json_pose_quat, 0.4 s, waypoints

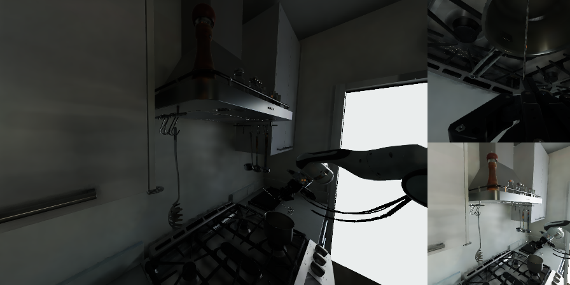R 619 -81 253, 35 57 -75, -86 51 -1, 2. Camera 94 637 677, 89 -45 -9, -45 -89 2
{"arm": {"position": [0.619, -0.081, 0.253], "rotation": [0.313, -0.465, 0.810, 0.172], "gripper": 0.002}}

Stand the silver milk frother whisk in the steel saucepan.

{"arm": {"position": [0.618, -0.021, 0.230], "rotation": [0.310, -0.455, 0.817, 0.172], "gripper": 0.000}}
